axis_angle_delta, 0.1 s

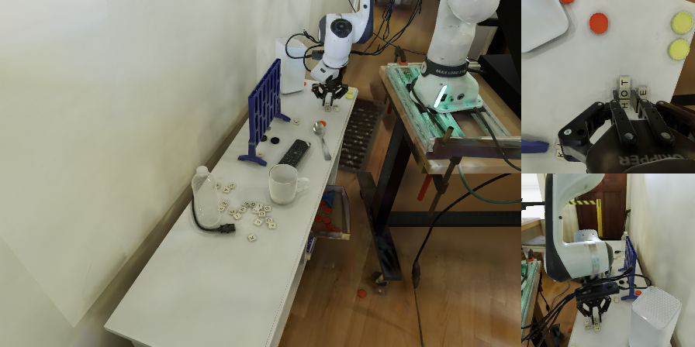R 314 -162 26, -1 -25 -97, -100 7 -1, 26. Camera 566 1070 825, 1 -72 -69, -100 0 -1

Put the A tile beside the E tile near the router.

position: 0.7 1.8 2.3; rotation: -0.08 0.04 -1.00 8.7; gripper: 2.6
